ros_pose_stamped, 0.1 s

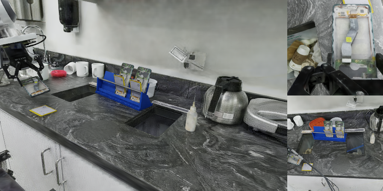R 384 321 79, 9 -47 -88, -95 22 -21, 75. Camera 13 -468 324, 80 49 -34, 55 -83 7
pose: {position: {x: 0.3844, y: 0.3213, z: 0.0792}, orientation: {x: 0.583, y: -0.775, z: 0.219, w: 0.107}}
gripper: {position: 0.0751}

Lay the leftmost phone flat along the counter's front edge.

pose: {position: {x: 0.3590, y: 0.3399, z: 0.0576}, orientation: {x: 0.637, y: -0.722, z: 0.210, w: 0.169}}
gripper: {position: 0.0359}
